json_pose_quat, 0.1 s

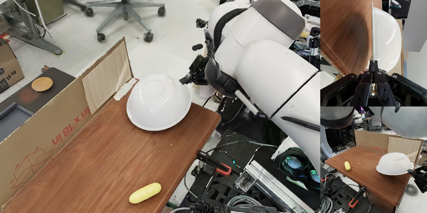R 524 -280 71, 45 86 -24, 11 21 97, 3. Camera 151 407 790, 38 -56 -73, -83 -56 0
{"arm": {"position": [0.524, -0.280, 0.071], "rotation": [0.150, 0.189, 0.764, 0.599], "gripper": 0.003}}

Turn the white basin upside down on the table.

{"arm": {"position": [0.518, -0.280, 0.032], "rotation": [0.150, 0.184, 0.757, 0.609], "gripper": 0.000}}
